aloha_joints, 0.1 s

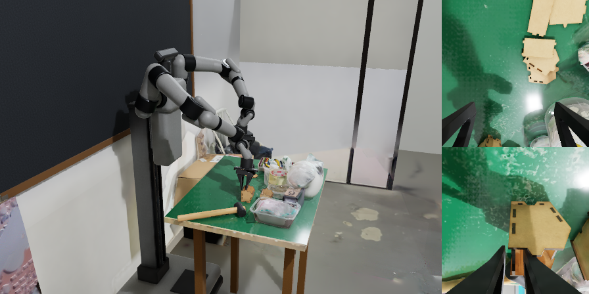R joints -66 19 -92 -86 -4 62 -60, 424 -118 54, 1 -33 -94, 100 7 -2, 17. L joints -78 42 -87 -104 -87 -65 -15, 335 116 142, -1 1 -100, 76 65 -1, 75. Camera 873 -1652 832, -32 88 -34, 94 34 0
[-1.354, 0.731, -1.515, -1.823, -1.514, -1.135, -0.257, 0.84, -1.148, 0.338, -1.606, -1.504, -0.071, 1.082, -1.045, 0.19]

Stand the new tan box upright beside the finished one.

[-1.354, 0.731, -1.515, -1.823, -1.514, -1.135, -0.257, 0.84, -1.148, 0.338, -1.606, -1.504, -0.071, 1.082, -1.045, 0.00]
